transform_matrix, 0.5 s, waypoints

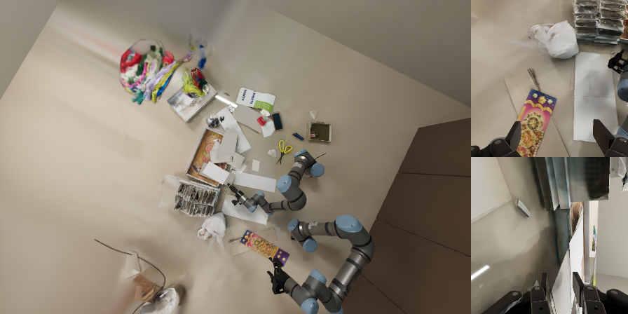R 715 -72 39, 76 -52 -39, 33 -22 92, 35. L 378 364 423, 48 -1 -88, -1 -100 1, 88. Camera 680 -280 1434, 1 -4 -100, -99 -12 0
right matrix: 0.561 0.327 0.760 0.715 0.827 -0.215 -0.519 -0.072 -0.006 0.920 -0.391 0.039; gripper: 0.035
left matrix: 0.877 -0.008 0.480 0.378 -0.002 -1.000 -0.012 0.364 0.480 0.009 -0.877 0.423; gripper: 0.088

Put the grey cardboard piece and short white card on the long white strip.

right matrix: 0.562 0.281 0.778 0.725 0.827 -0.188 -0.529 -0.079 -0.002 0.941 -0.338 0.064; gripper: 0.013
